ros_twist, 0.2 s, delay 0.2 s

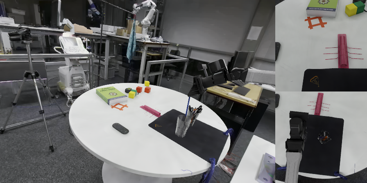R 491 106 266, 81 18 -57, 16 -98 -8, 5. Camera 165 865 559, 65 -66 -38, -67 -73 13

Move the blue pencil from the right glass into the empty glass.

twist: {linear: {x: 0.006, y: 0.002, z: -0.122}, angular: {x: 0.00, y: 0.07, z: -0.02}}
gripper: {position: 0.000}
